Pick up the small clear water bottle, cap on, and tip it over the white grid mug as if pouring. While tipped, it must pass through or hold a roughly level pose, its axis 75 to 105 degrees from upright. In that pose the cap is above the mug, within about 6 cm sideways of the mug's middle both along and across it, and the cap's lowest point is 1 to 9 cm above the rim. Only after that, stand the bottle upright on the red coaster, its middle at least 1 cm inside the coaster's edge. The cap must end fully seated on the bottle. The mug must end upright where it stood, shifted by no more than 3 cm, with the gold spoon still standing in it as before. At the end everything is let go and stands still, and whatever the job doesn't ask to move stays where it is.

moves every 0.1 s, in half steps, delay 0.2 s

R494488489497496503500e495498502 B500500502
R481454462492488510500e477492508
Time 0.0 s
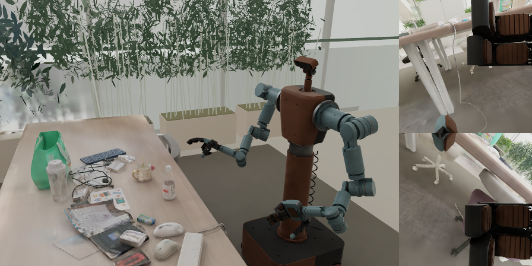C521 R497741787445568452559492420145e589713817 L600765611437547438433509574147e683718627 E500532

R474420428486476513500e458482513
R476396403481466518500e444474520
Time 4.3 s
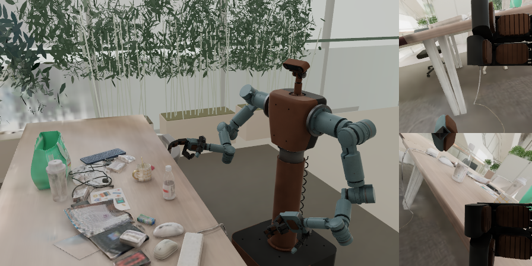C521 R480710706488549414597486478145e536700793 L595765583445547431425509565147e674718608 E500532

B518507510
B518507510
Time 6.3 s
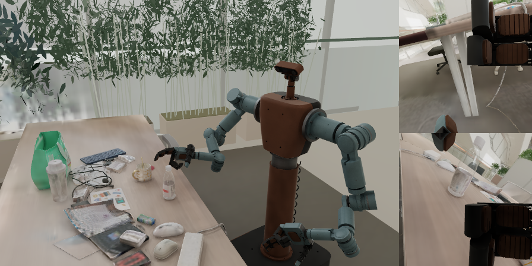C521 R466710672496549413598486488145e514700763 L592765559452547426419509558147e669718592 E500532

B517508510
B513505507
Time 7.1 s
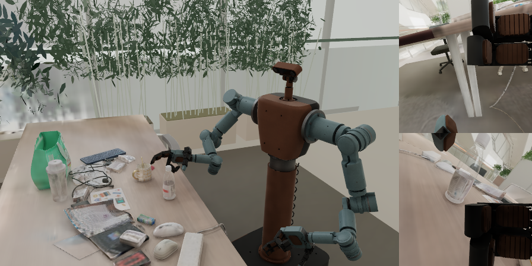C521 R464710663498549413599486490145e509700756 L592765554454547425418509556147e668718589 E500532

R499506487500496500500e499498494
R498520456500488500500e499496477
R496532425502482501500e499494457
R493536408502478501500e502492444
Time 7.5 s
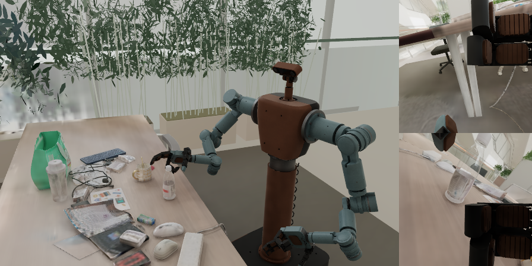C521 R463712659502549413599486494145e509699753 L592765554454547425418509556147e668718589 E500532

R491532411503478500500e503488442
R485524432503484500500e503488452
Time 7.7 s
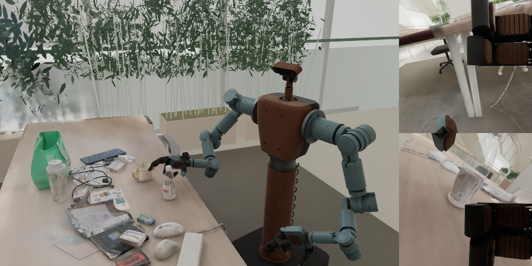C521 R463716649509549413599486503145e509698748 L592765554454547425418509556147e668718589 E500532

R488510459500490500500e504492468
R496502485e501496488
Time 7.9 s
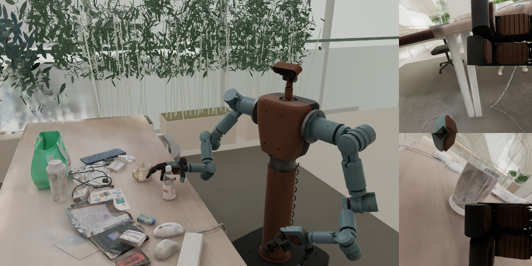C521 R461719641515549414598486509145e509697743 L592765554454547425418509556147e668718589 E500532

hold
hold
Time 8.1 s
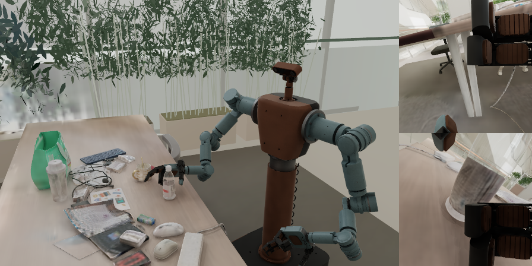C521 R461720639517550415598486511145e509697741 L592765554454547425418509556147e668718589 E500532

hold
hold
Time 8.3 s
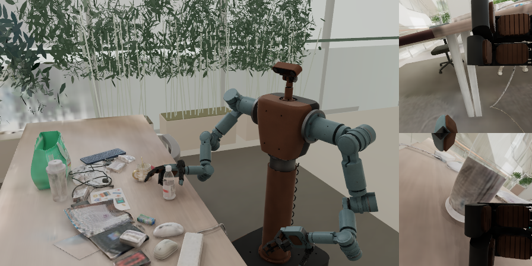C521 R461720639517550415598486511145e509697741 L592765554454547425418509556147e668718589 E500532

R500500500500500500460
R500500500500500500460
R500500500500500500460
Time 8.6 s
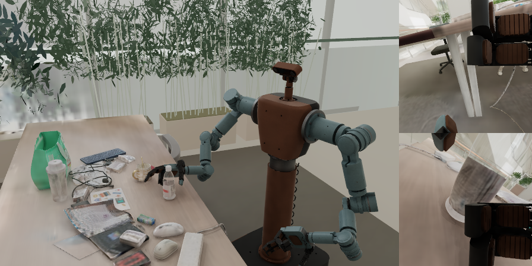C521 R461720639517550415598486511109e509697741 L592765554454547425418509556147e668718589 E500532

R500500500500500500460
R500500500500500500461
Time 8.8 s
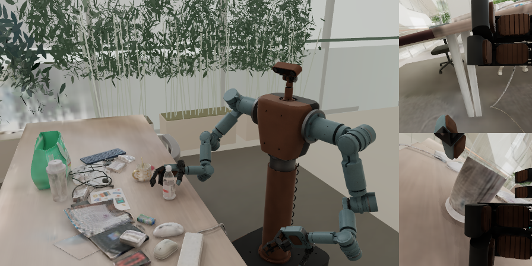C521 R461720639517550415598486511071e509697741 L592765554454547425418509556147e668718589 E500532

R500498500500500500469
R500500500500500500486
